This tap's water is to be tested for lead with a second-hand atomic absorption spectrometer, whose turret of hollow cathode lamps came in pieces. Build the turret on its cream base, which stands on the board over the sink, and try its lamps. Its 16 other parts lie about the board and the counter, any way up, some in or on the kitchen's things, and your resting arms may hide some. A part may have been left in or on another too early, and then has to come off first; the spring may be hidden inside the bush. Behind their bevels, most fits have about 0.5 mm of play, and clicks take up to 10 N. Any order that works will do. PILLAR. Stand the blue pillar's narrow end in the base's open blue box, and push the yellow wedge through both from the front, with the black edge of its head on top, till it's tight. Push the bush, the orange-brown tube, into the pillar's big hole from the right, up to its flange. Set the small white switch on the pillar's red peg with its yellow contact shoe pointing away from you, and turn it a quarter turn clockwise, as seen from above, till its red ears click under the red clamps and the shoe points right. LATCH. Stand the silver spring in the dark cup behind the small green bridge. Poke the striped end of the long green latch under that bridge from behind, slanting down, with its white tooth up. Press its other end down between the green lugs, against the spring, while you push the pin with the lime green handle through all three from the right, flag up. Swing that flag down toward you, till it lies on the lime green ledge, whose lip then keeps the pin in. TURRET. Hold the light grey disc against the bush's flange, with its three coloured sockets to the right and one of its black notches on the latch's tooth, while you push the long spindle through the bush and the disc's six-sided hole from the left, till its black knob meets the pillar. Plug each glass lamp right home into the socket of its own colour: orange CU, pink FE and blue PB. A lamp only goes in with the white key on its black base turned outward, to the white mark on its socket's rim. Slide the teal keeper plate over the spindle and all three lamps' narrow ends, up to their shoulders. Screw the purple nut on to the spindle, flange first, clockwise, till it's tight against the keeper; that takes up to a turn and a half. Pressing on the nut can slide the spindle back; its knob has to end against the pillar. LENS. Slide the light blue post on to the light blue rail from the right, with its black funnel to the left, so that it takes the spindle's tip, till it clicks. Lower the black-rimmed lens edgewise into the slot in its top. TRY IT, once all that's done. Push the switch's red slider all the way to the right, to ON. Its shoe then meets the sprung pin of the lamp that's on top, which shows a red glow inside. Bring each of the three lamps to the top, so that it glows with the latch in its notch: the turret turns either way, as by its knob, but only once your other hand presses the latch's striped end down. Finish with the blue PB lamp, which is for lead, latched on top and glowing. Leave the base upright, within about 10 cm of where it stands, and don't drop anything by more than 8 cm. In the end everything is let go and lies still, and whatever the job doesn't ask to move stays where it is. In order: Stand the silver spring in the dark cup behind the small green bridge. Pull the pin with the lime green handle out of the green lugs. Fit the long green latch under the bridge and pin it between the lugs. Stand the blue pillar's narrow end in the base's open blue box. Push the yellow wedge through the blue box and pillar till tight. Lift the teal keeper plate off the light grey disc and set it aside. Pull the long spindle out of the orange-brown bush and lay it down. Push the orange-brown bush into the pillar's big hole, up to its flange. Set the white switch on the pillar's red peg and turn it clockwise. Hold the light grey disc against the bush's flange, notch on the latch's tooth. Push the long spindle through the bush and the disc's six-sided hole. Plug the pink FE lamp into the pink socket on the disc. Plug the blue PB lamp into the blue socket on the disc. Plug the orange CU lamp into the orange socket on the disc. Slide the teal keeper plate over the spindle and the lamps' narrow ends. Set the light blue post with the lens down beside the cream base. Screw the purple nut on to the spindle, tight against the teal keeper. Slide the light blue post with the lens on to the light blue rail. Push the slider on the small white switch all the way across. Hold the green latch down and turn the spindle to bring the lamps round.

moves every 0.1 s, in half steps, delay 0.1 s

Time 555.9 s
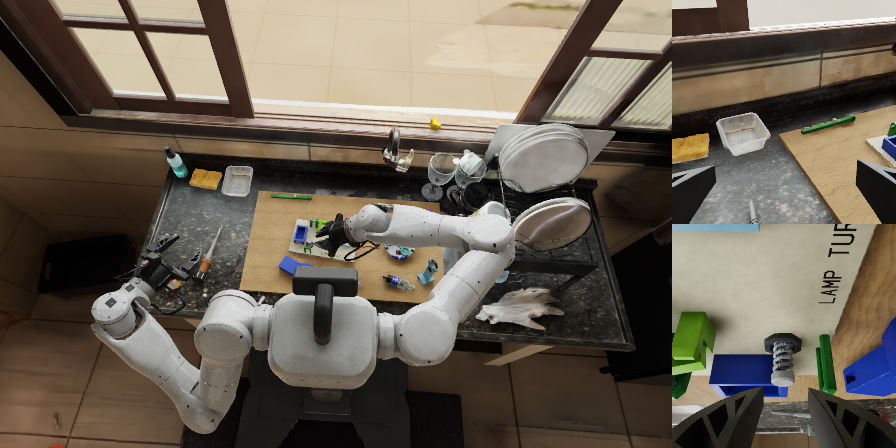C562 R483783388431571512477495403026e593704348 L396749368542528586590501456090e421765264

R502502498433568511500
R500498498433568513500
R500498498433568513500
R500500496433568511500
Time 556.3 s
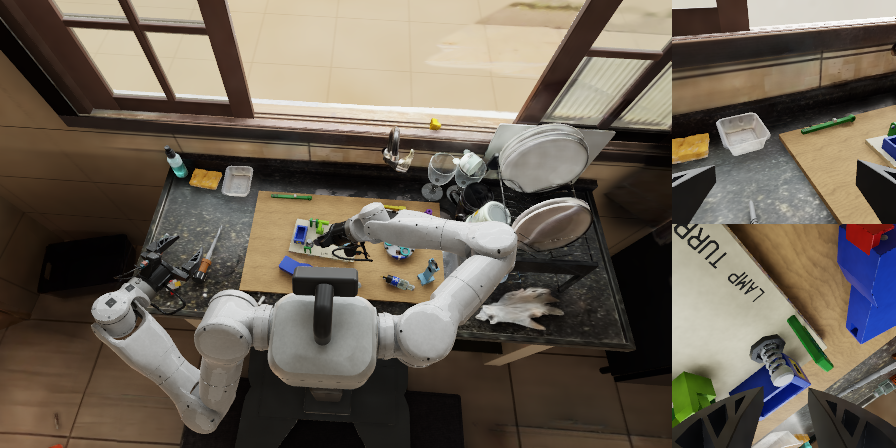C562 R484782388431571512438450439026e595708346 L396749368542528586590501456090e421765264

R500500498433568511500
R500500498435568511500
R500500500435568511500
R500500498433568513500
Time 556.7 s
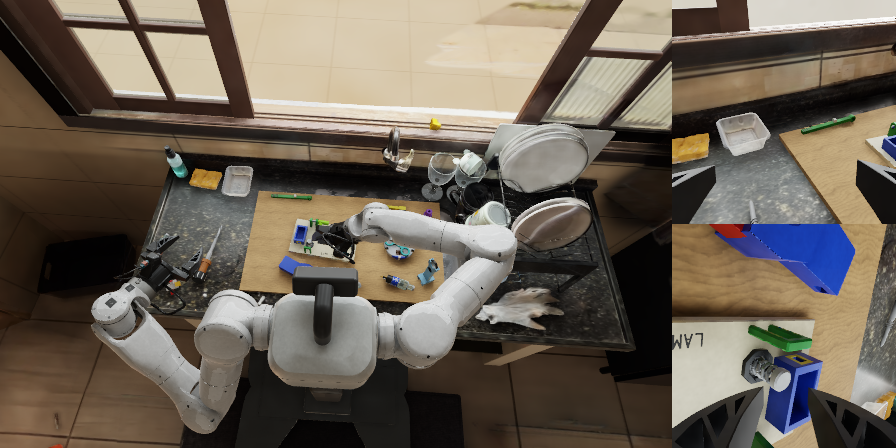C562 R484782387431571512429430507026e596711345 L396749368542528586590501456090e421765264

R500500500433568513500
R502502500433568511500
R502500500433568511500
R502500500433570511500
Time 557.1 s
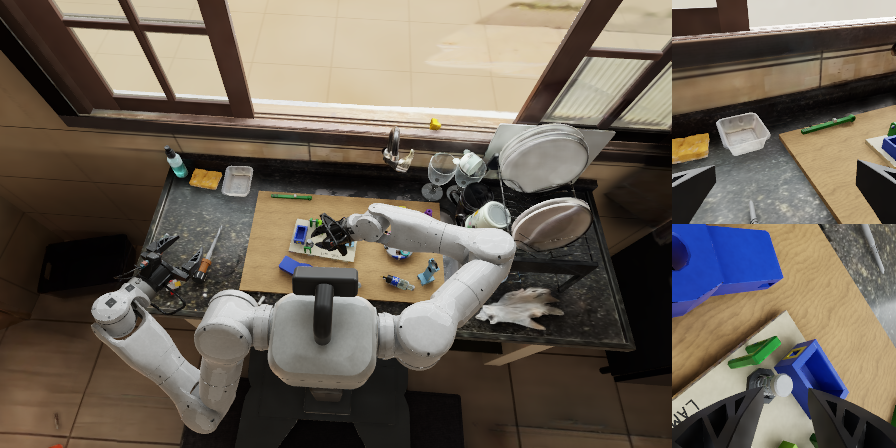C562 R484782387431571511456446571026e596715344 L396749368542528586590501456090e421765264

R500500504433570511500
R498498502435568513500
R516502521465540521500
R533506536498512528500
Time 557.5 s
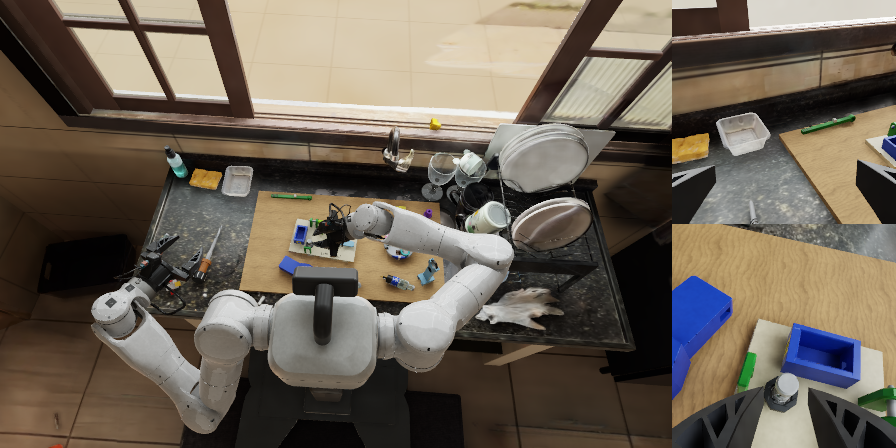C562 R484782387429570512501484599026e597721342 L396749368542528586590501456090e421765264

R549514545508508527500
R549514543508508527500
R545514539508506526500
R540514533505506520500
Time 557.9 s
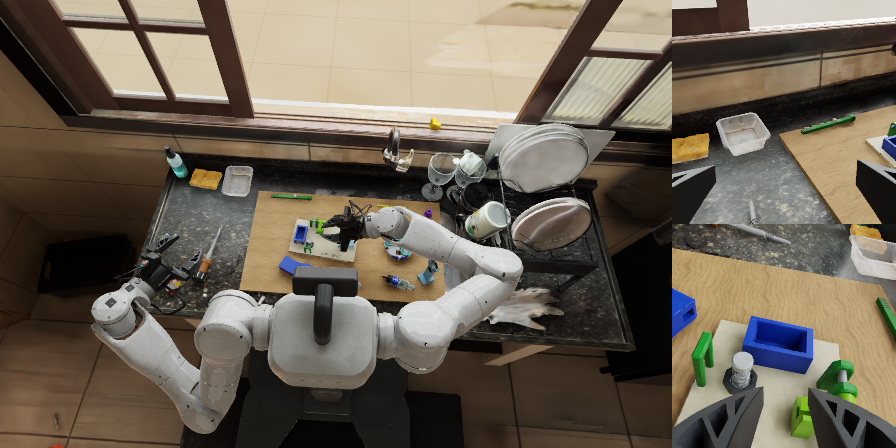C562 R491783395417552518509481598026e602725335 L396749368542528586590501456090e421765264

R530510526503504516500
R517506515503502510500
R515506513503502508500
R515504513503502510500
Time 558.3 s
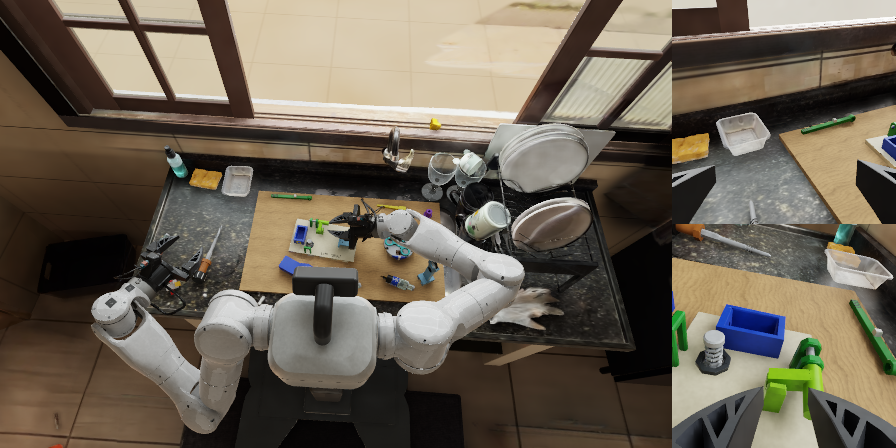C562 R496784400412543521513479597026e603727332 L396749368542528586590501456090e421765264

R517506515501504508500
R515506511500502506500
R513504511503502508500
R513504511503502508500
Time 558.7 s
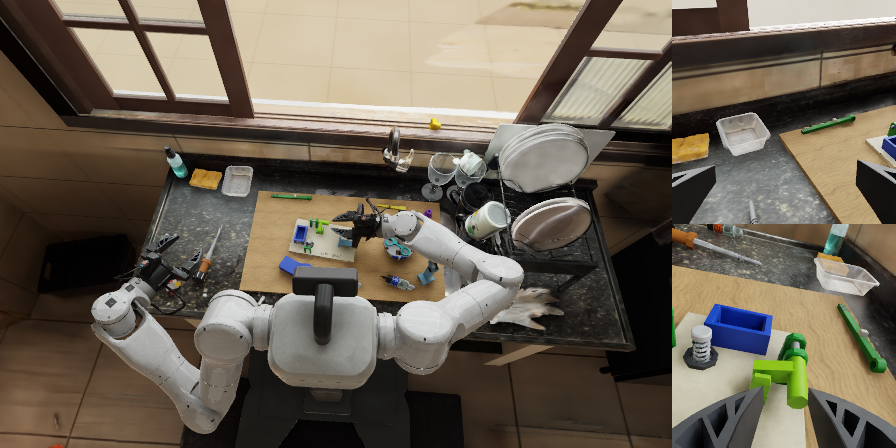C562 R498785402410537523515478596026e603728332 L396749368542528586590501456090e421765264

R511504511502502506500
R507502508
hold
hold
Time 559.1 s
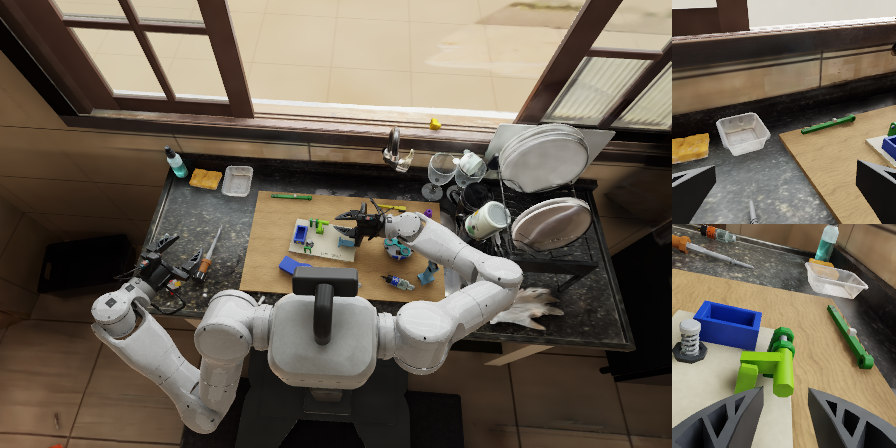C562 R500785404409534525517477596026e603729332 L396749368542528586590501456090e421765264

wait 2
R486508505496498504500
R474512508494498506500
R478512506
R482508503
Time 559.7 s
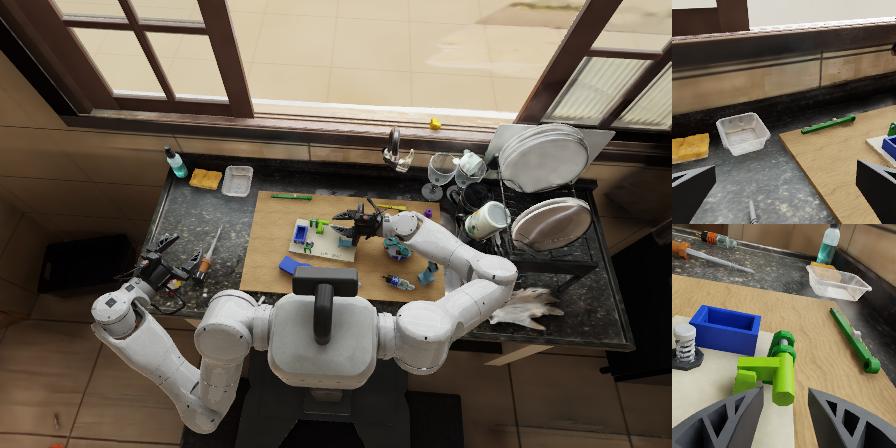C562 R497787405408532523517480596026e601731334 L396749368542528586590501456090e421765264

R482508505
R482508505
R490506503
R492506503
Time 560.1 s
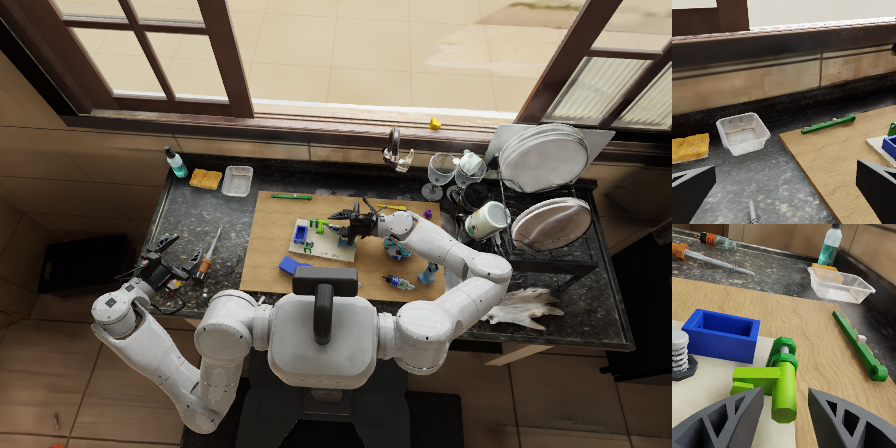C562 R494788406408531523517480597026e598732336 L396749368542528586590501456090e421765264

R490508503
R488508503
R488508503
R492506503
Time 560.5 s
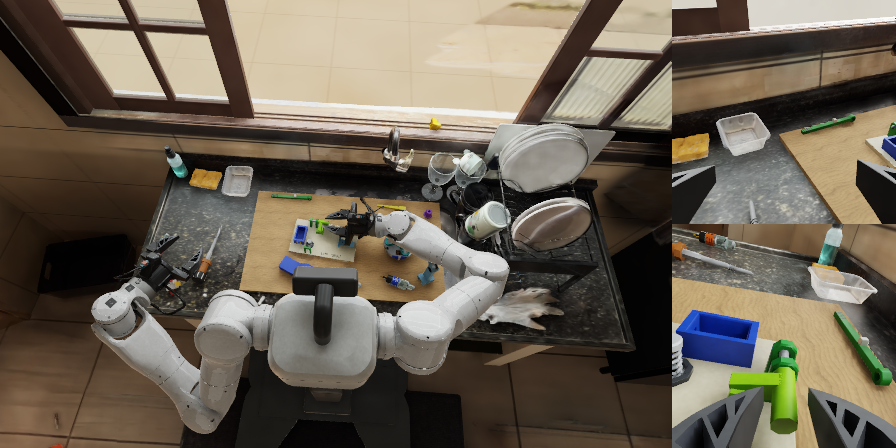C562 R491788406408531523517480597026e597733337 L396749368542528586590501456090e421765264

R498504500500500500475
R502504500500500498475
R500504500500500498487
R500504500500500498488
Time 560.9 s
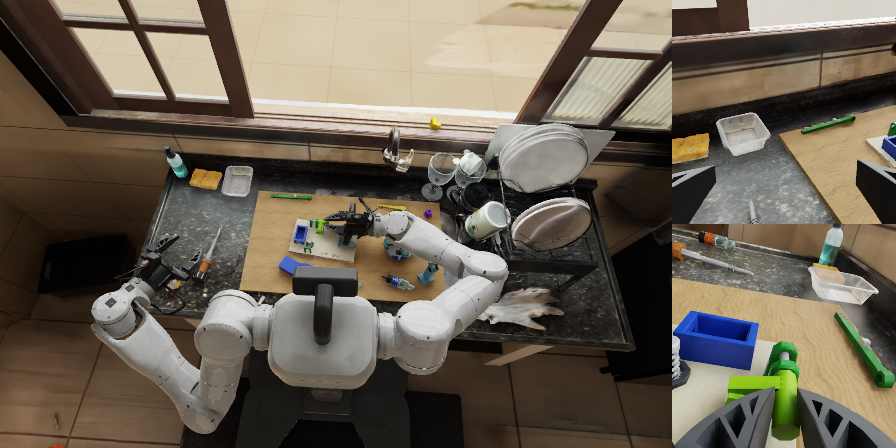C562 R491789406408531522517480597013e597733337 L396749368542528586590501456090e421765264

R502504500500500500488
R502504500500500500488
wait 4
R500502500484502501490
R500502500468502504490
R500502502464500507490
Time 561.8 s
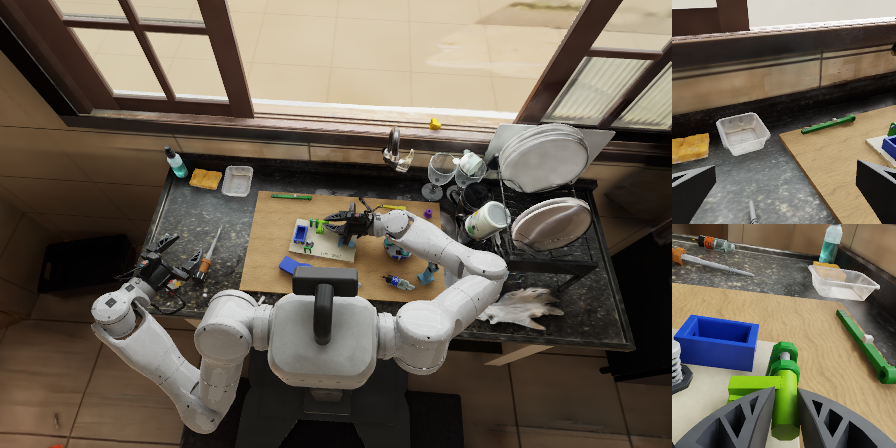C562 R491789406407532521518488598013e596733338 L396749368542528586590501456090e421765264

R502502502464500507490
R502502502462500505490
R500502502462500505490
R500502502464500507490
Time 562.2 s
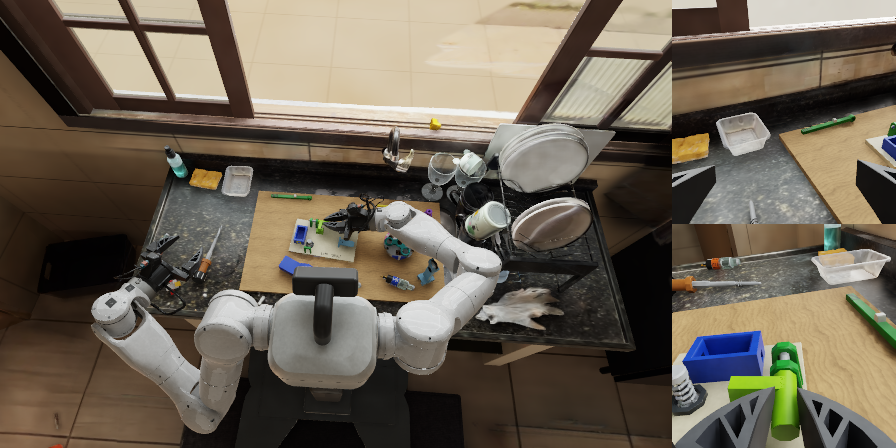C562 R491789406406532512517516597013e593734340 L396749368542528586590501456090e421765264

R502502502464500507490
R502502502464500507490
R500502502464500507490
R500502502464500507490
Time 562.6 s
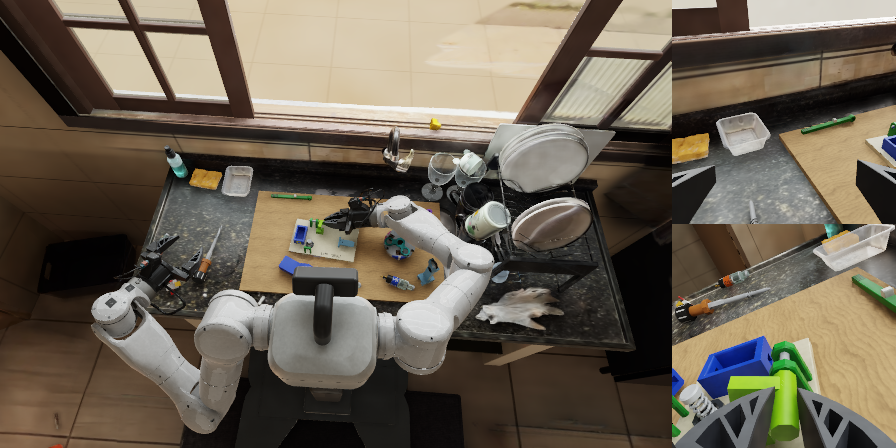C562 R491789406404529503515542589013e589735343 L396749368542528586590501456090e421765264

R500502502464500507490
R500502502480500503490
hold
hold
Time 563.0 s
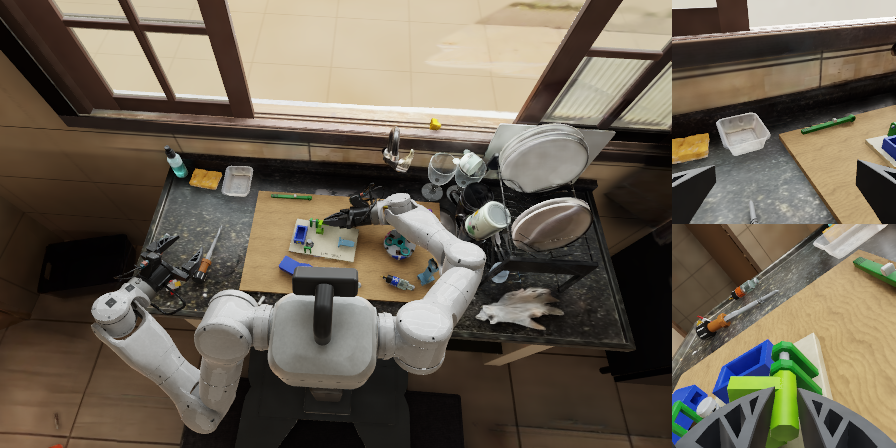C562 R491789406403525497513559580013e586737346 L396749368542528586590501456090e421765264

hold
R508502499
R516502499
R522502496
R528502496
R528502496
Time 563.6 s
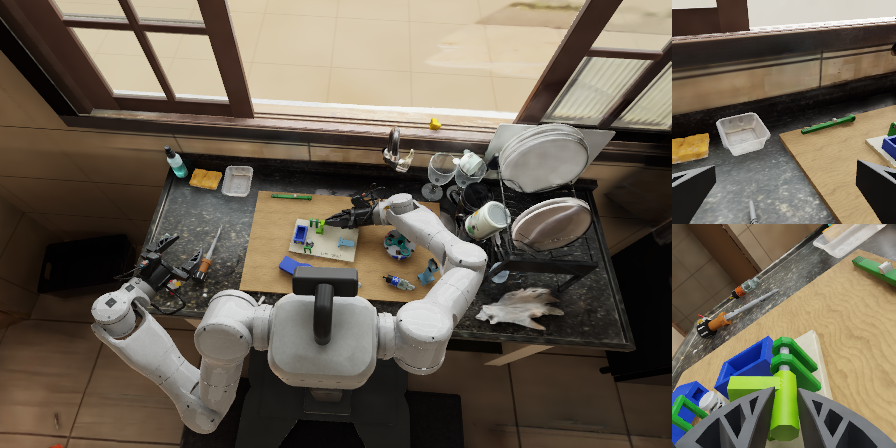C562 R493789406403525497513559580014e587736345 L396749368542528586590501456090e421765264

R526502496
R526502496
R522500496
R520500497
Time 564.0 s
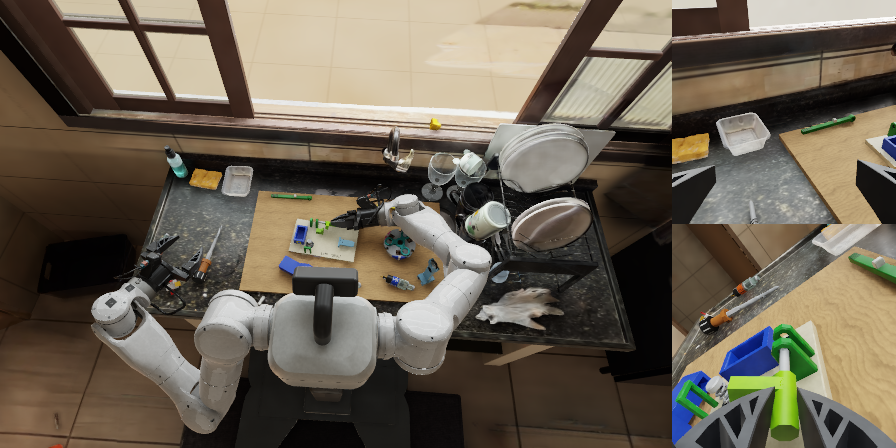C562 R497789405403525497513559580014e589736344 L396749368542528586590501456090e421765264

R518500497
R514496497
R512494497
R510494497
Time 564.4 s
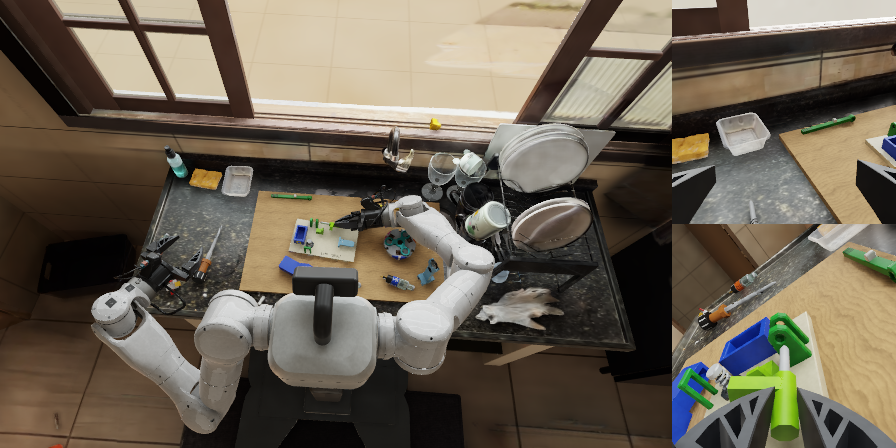C562 R501790404404526498514559579014e590735343 L396749368542528586590501456090e421765264

R506494498
R502494498
R498494498
R498494498
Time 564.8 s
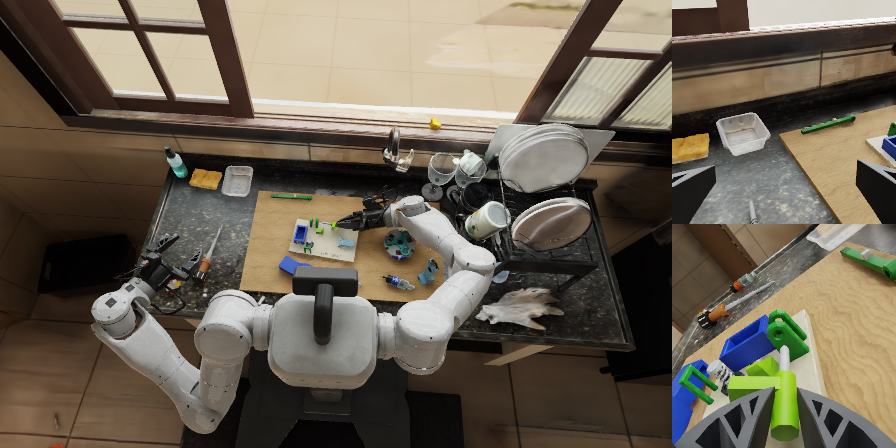C562 R502790404404526498514559579014e591735342 L396749368542528586590501456090e421765264

R498494498
R498494498
R498494498
R498496498
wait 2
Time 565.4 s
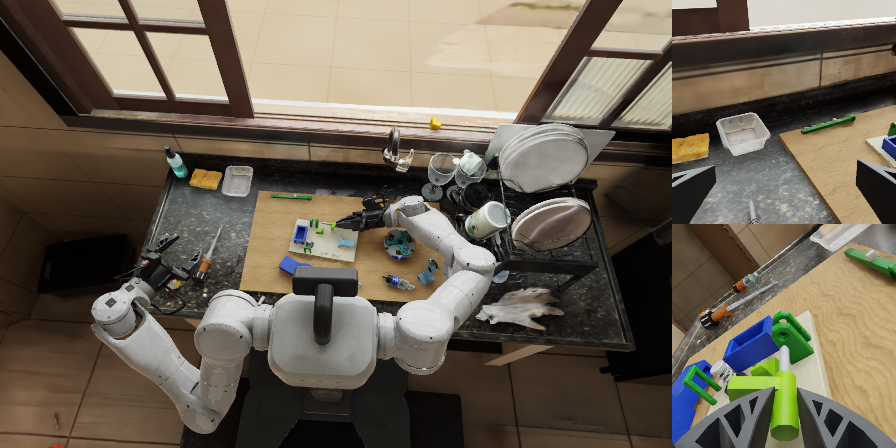C562 R502789404403526498514559580014e591735342 L396749368542528586590501456090e421764264

hold
L504502506503506516500
L509504509506512530500
L515506513505516536500e468470474
L517508513505516536500e463460465
L519512511503518536500
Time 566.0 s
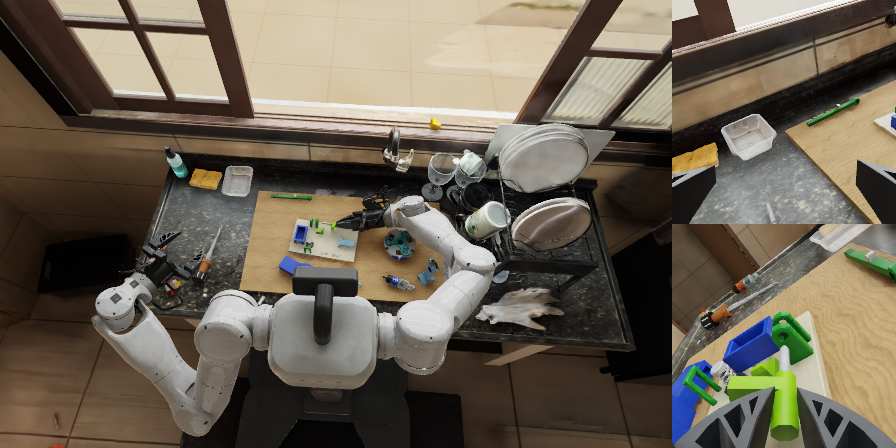C562 R502789404403526498514559580014e591735342 L398749370543533584584522450090e418762262

L519510513505518536500
L519508517507518536500e463464483
L519508519506520534500e456456479
L523514514502522534500
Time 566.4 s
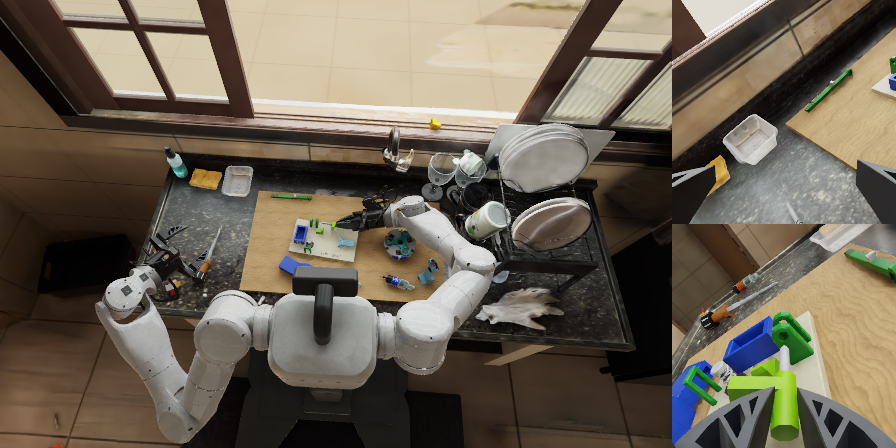C562 R502789404403526498514559580014e591735342 L401750374543539581568545442090e411756259

L521512519502520534500
L515506513503512520500
L515506513503512518495e473472494
L515508517506516526495e466468496
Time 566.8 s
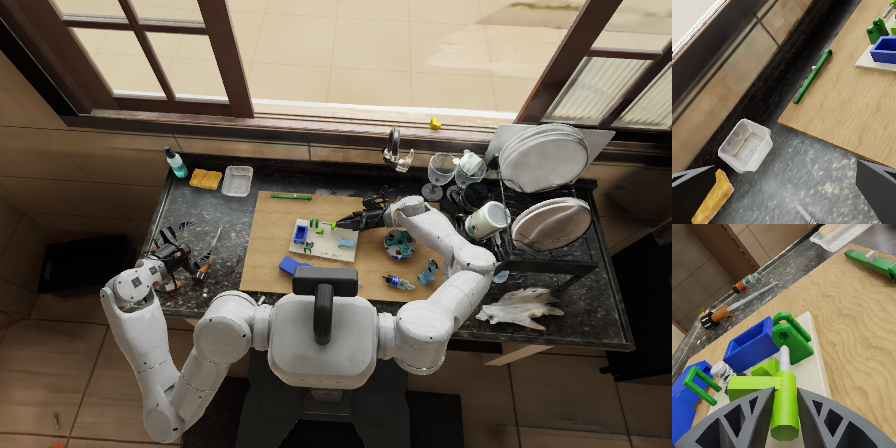C562 R502789404403526498514559580014e591735342 L404752377544546577551558436089e405752259

L515510509502514522500
L515508511501514520495
L519508517504518524500
L517506515503514520500
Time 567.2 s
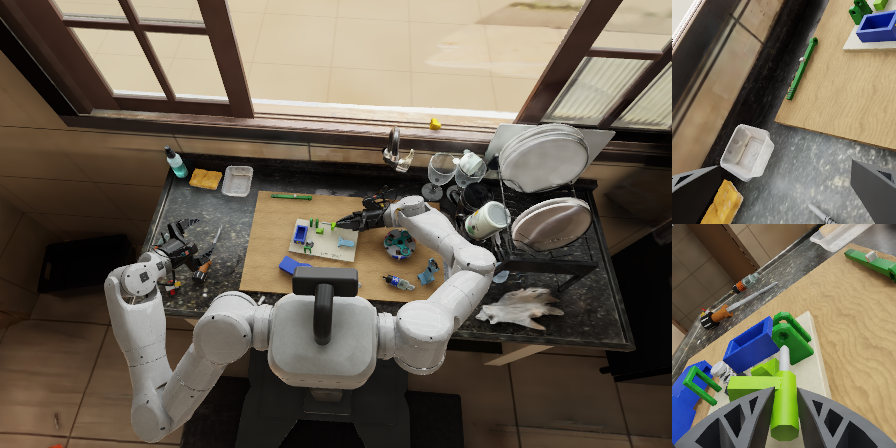C562 R502789404403526498514559580014e591735342 L407754379544551574534567433083e400748260

L517504517505514520500
L519506519506518522500
L519504517505516518500
L517504517505516520493
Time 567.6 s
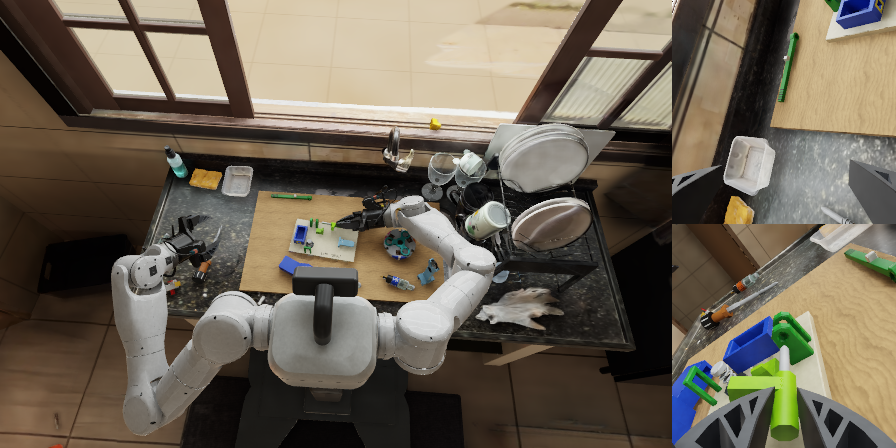C562 R502789404403526498514559580014e591735342 L410755382544555570516572433082e396746263

L520506521506518522493e471482520
L519504519505518520500
L519508517503518520500
L519510519503518520500
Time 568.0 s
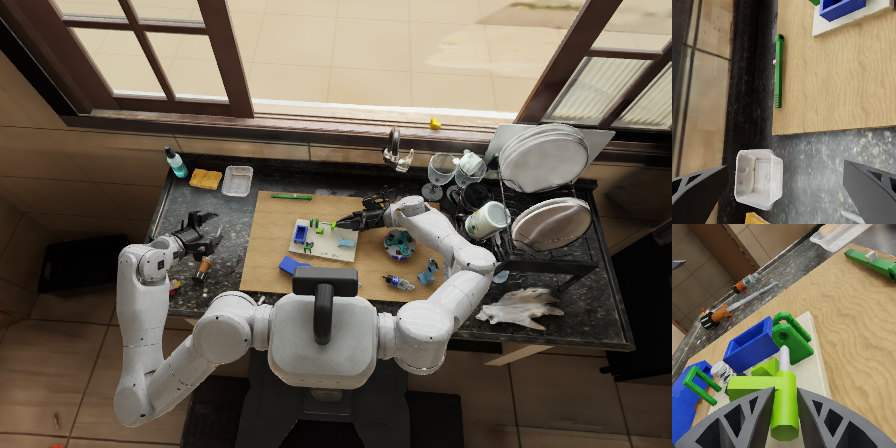C562 R502789404403526498514559580014e591735342 L414757386545559567498576435075e391743267

L517506519505518520500
L517506519505518520493
L520506521505518520493
L519506519505518518500
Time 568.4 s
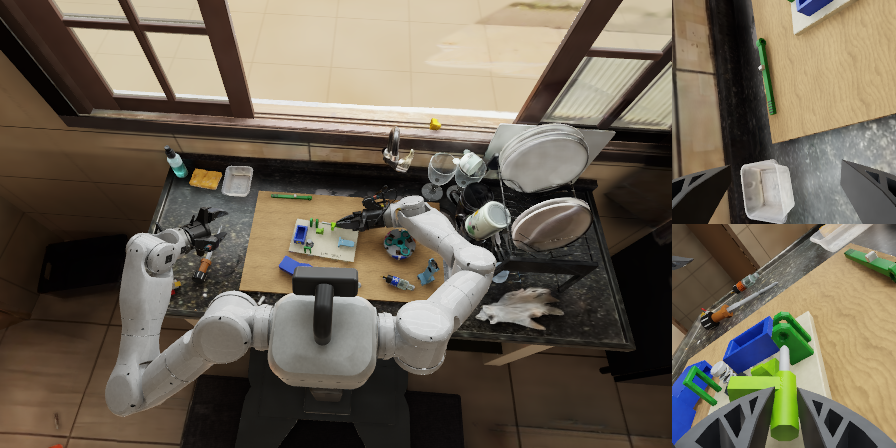C562 R502789404403526498514559580014e591735342 L417758389544563564479576439071e386740271

L517506519503518518500
L518506521503520518500
L520506521505520518500
L520506521505520518493
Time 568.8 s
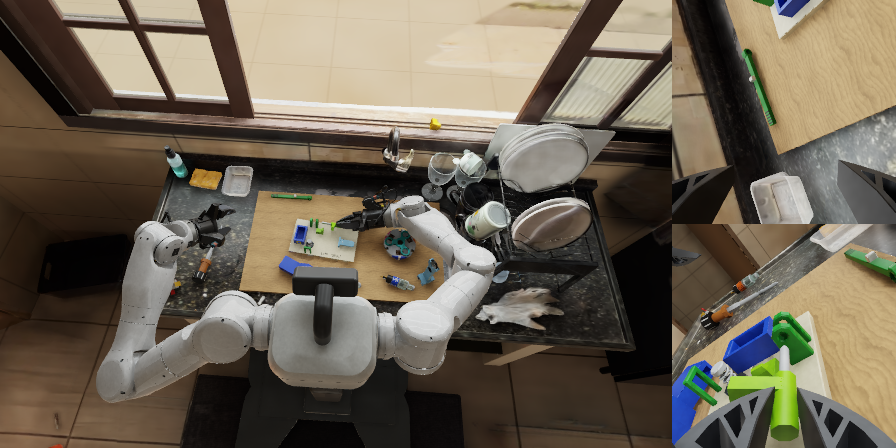C562 R502789404403526498514559580014e591735342 L421760393544567560461574445069e382736278

L520506521505520518493
L518506521505520518500
L520508521505520518495
L520508521505520518500
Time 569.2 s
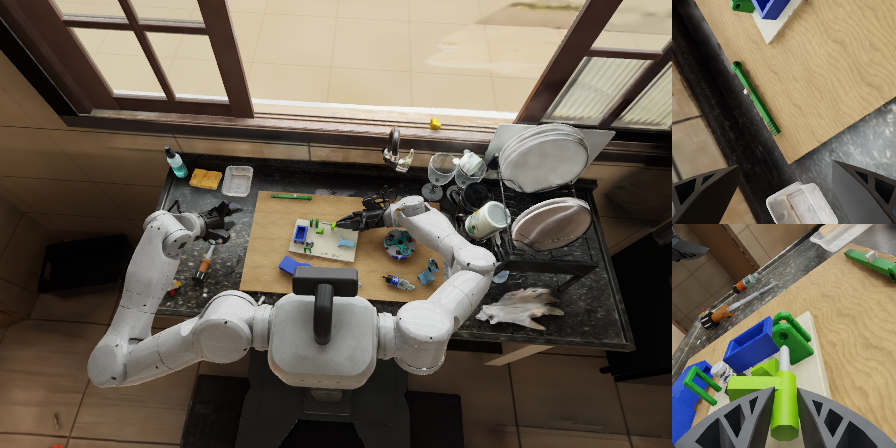C562 R502789404403526498514559580014e591735342 L425762397544570556445570455062e378731284

L520506521503520518500
L518506521503522518500
L518506521505522518500
L518508521505520516500
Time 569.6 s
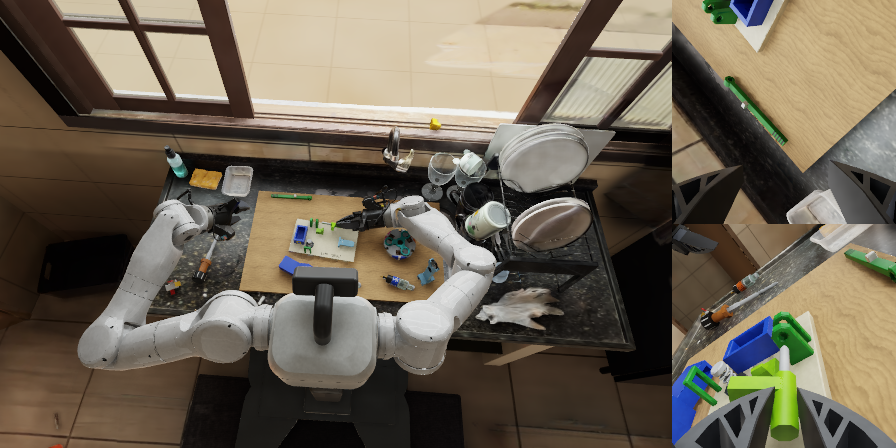C562 R502789404403526498514559580014e591735342 L429763401543574552431564466059e374724292

L520508521503522516493
L518508521503522518493
L516506521505522518500
L517508519505522516500
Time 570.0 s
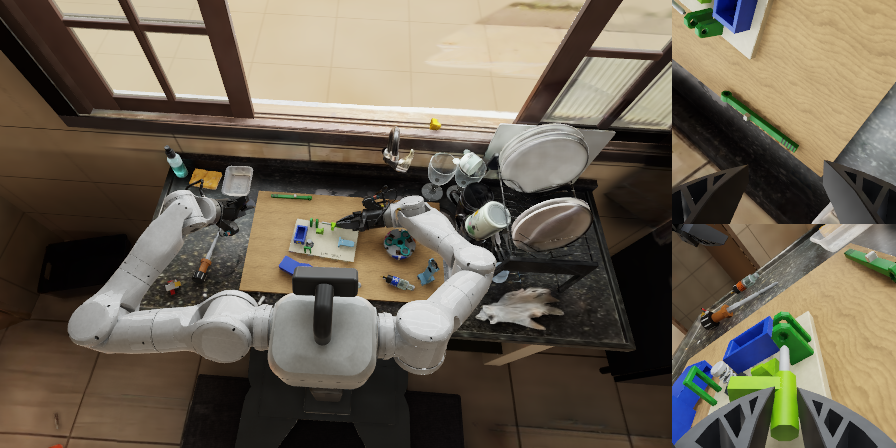C562 R502789404403526498514559580014e591735342 L433765405543577548420557480052e372713301

L517508519503522516500
L515510517503522516500
L515512517503524516493
L517514517501524516493
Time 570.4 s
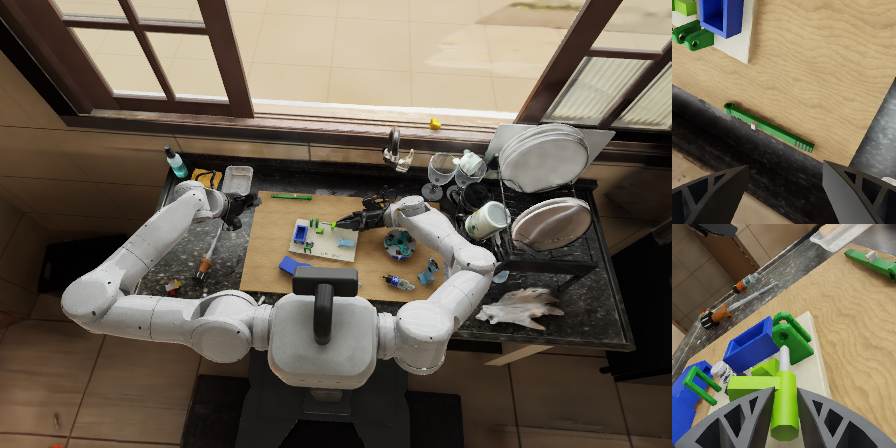C562 R502789404403526498514559580014e591735342 L437765409542579544413549495051e373701310

L515514517501522516500
L515514517503524516500
L517512519503526516500
L517512517503524514500
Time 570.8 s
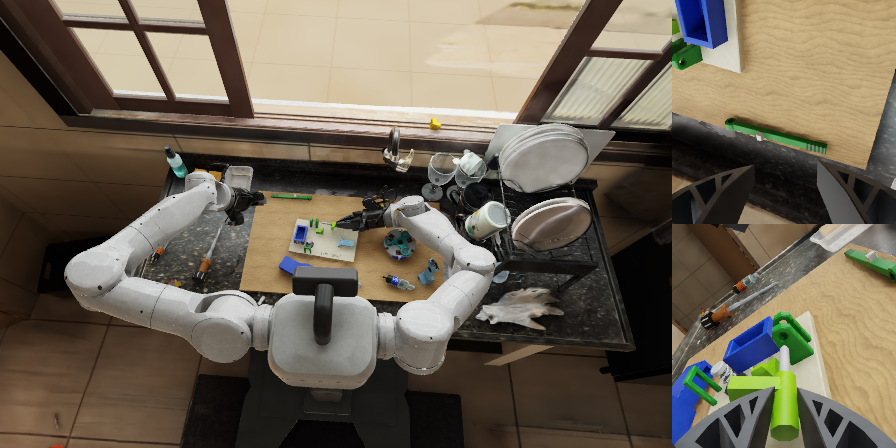C562 R502789404403526498514559580014e591735342 L440767413541582539409540512046e376691320

L517510517503524514493
L517512517503524514493
L517510519503522512495
L517512517501524512500
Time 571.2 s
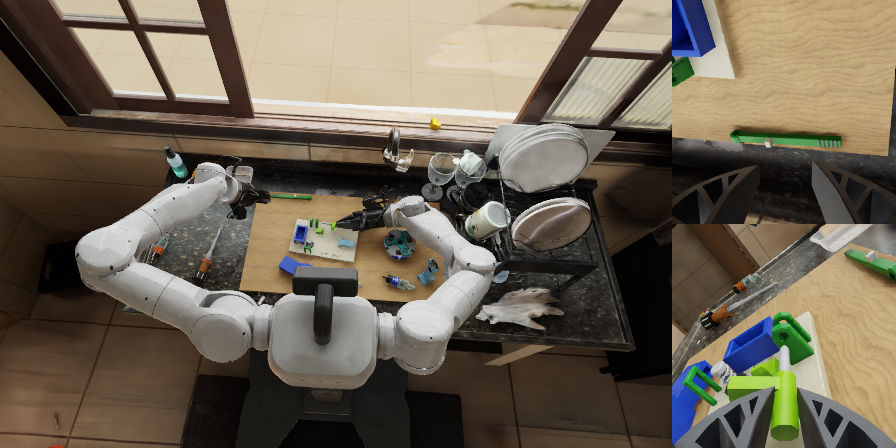C562 R502789404403526498514559580014e591735342 L444769417540585535409531528039e381686328

L519510519503526512500
L517510517503524510500
L517510515503524512500
L517510519503528512500e539478541
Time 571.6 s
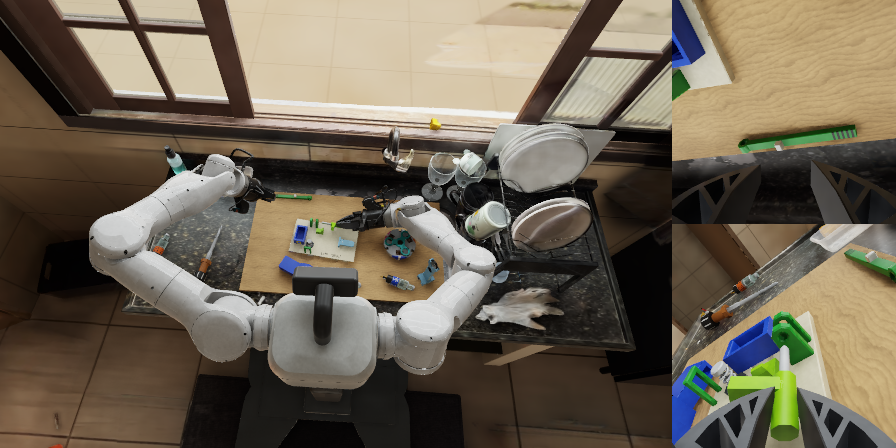C562 R502789404403526498514559580014e591735342 L447771420539587529414523545039e386682336

L517508515503524510500e537478535
L511512517503524512500
L517512517503528512500
L515510515503522510500
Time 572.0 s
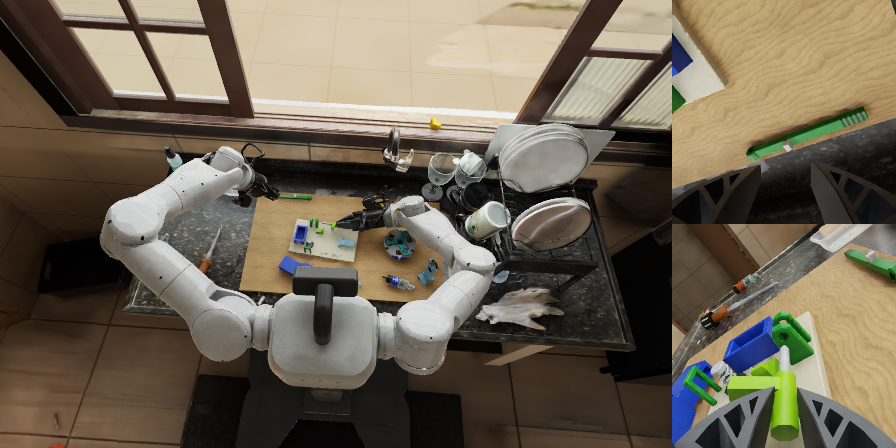C562 R502789404403526498514559580014e591735342 L451772424537590524422516561039e393679343

L517508515503524508500
L517508519503532510500
L513508515503524508500
L515508515503524508500
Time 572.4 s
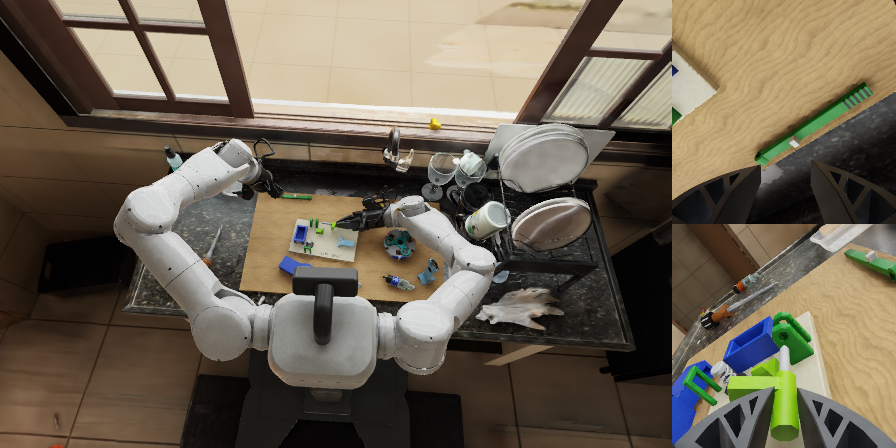C562 R502789404403526498514559580014e591735342 L454773427536591519434510575039e400678349

L517510517501532510500
L513508513501522508500
L511510511502522506500
L511510513502528506500
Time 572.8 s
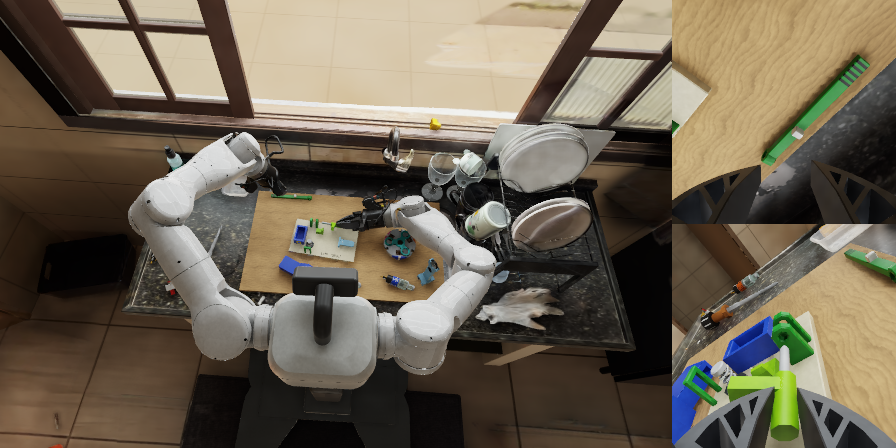C562 R502789404403526498514559580014e591735342 L457774430535593514448506585039e407678354

L509510511501522508500
L509510509500522506500
L511508509500526506500
L509508511500524506500
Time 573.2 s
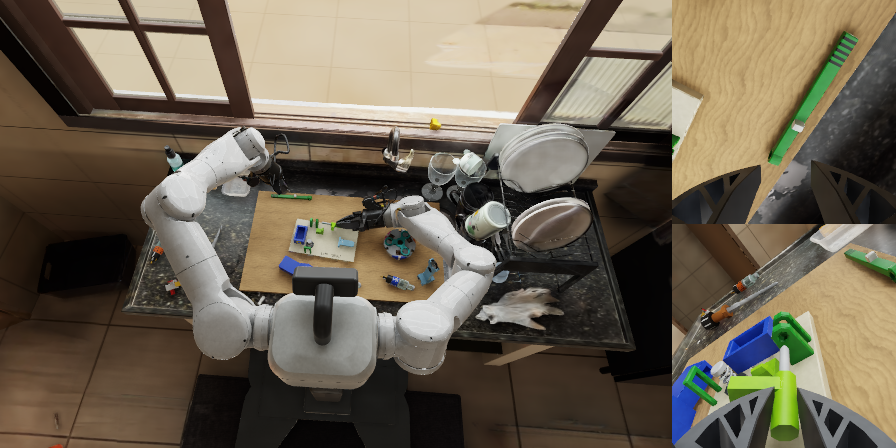C562 R502789404403526498514559580014e591735342 L459775432533594509465503593039e413679358

L511508509502524506500
L507510510502524506500
L507508508500522504500
L504506506500516504500
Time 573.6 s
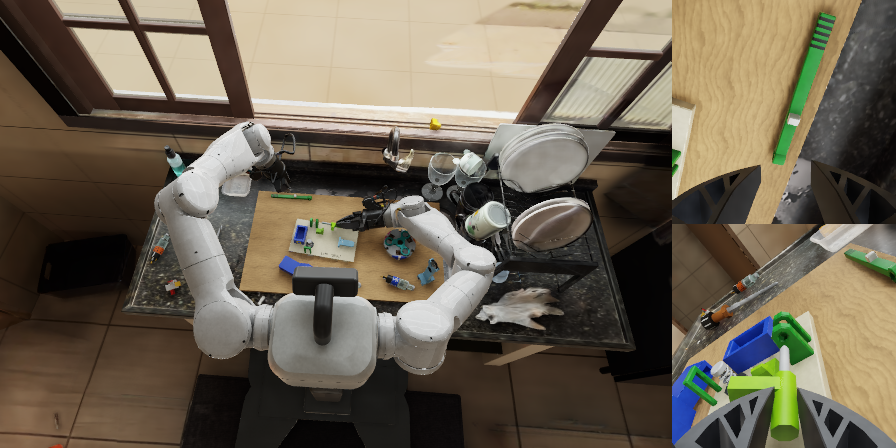C562 R502789404403526498514559580014e591735342 L461776434532595505482501598039e418681361

L504508504500516504500
L506506506500520502500
L504506506500520502500
L504508506500516504500
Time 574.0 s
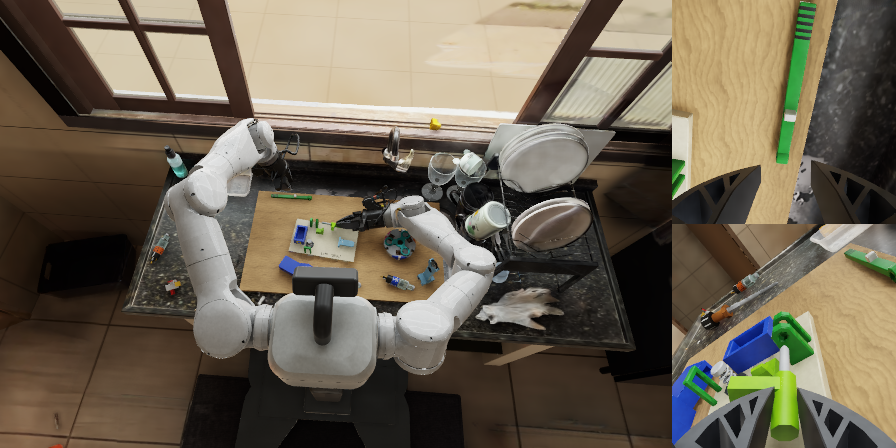C562 R502789404403526498514559580014e591735342 L462776435531595502495500600039e422683364

L502506502500510502500
L502506500
L500508500500504502500
L502510500
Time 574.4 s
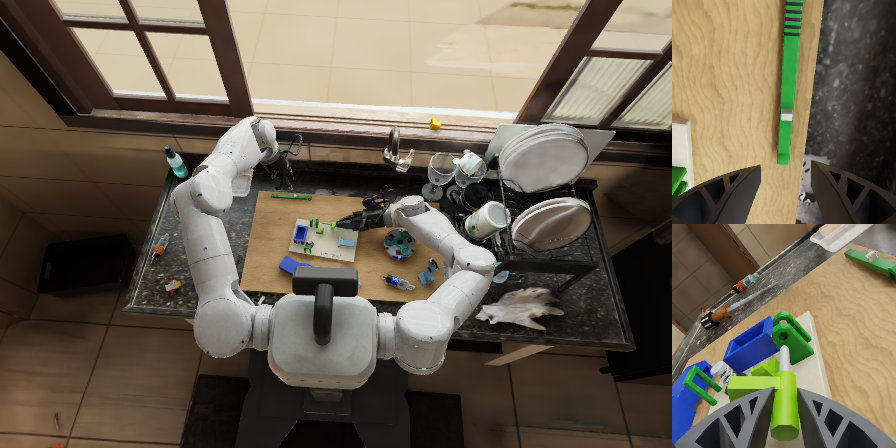C562 R502789404403526498514559580014e591735342 L463777436530595500501500600039e424685365

L504510500498506502500
L502508500498506500500
L502510500500504500500
L502510500500504502500e514500503
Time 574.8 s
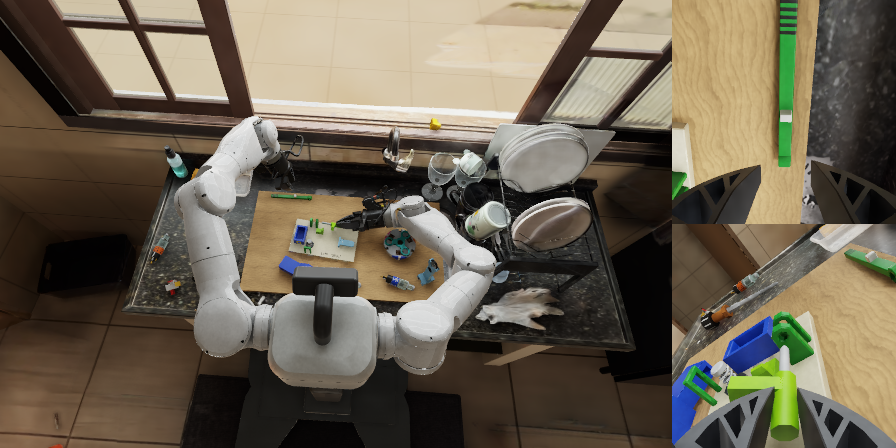C562 R502789404403526498514559580014e591735342 L464778436529596499505500600039e426686366

L504508502500506502500e518500505
L502506502
L502506500500504500500
L502506498
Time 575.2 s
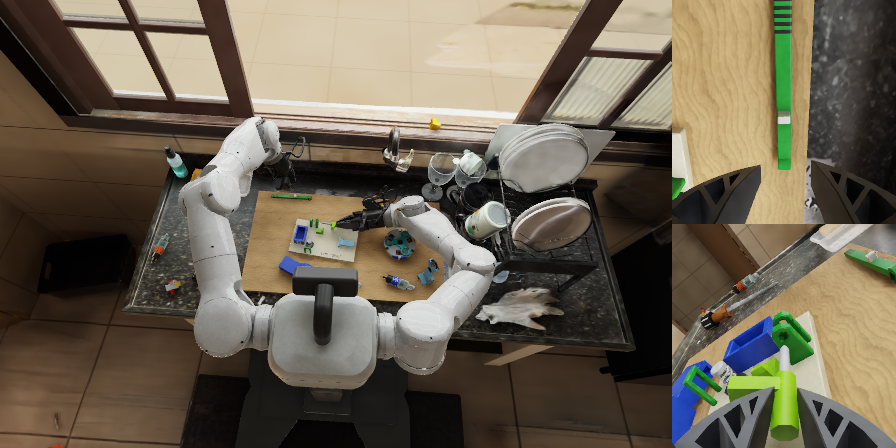C562 R502789404403526498514559580014e591735342 L464780436529596498508500600039e428686366

L500504500
hold
hold
hold
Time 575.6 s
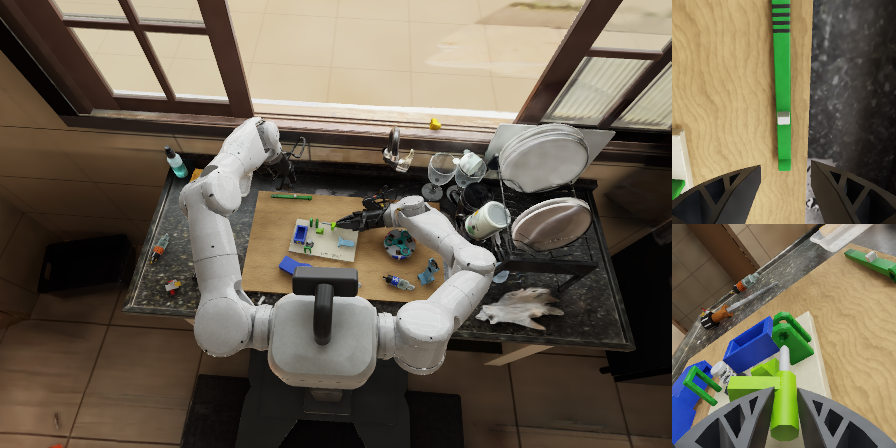C562 R502789404403526498514559580014e591735342 L464780437529596498508500600039e428687367

hold
L504512500
L508524499
L512530499
L512528499
L510522499
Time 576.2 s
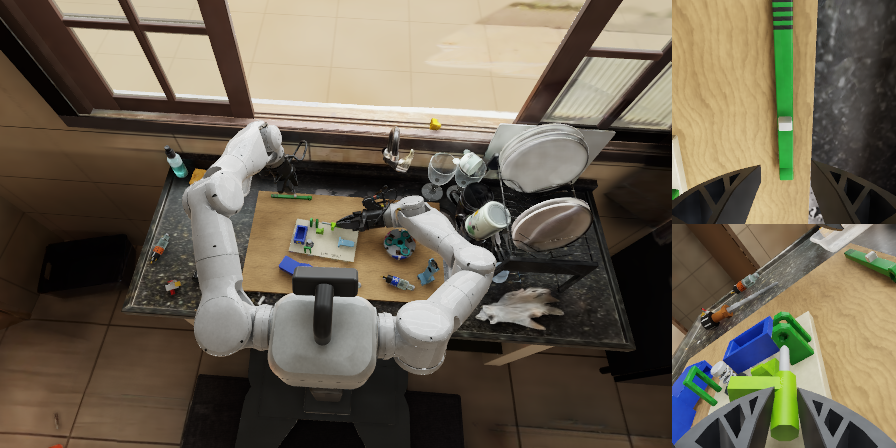C562 R502789404403526498514559580014e591735342 L465785436528596498509500600039e429689367

L510520499500498500500
L512520501
L512520501
L512518501
